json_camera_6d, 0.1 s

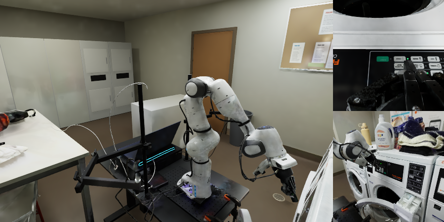R 573 395 829, 34 94 -6, 70 -20 68, 0. Camera 503, 0 -96 -29
{"arm": {"position": [0.573, 0.395, 0.829], "rotation": [-0.629, 0.277, 0.727, 0.700, -0.205, 0.684], "gripper": 0.000}}

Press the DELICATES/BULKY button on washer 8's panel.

{"arm": {"position": [0.575, 0.394, 0.827], "rotation": [-0.627, 0.277, 0.728, 0.701, -0.208, 0.682], "gripper": 0.000}}
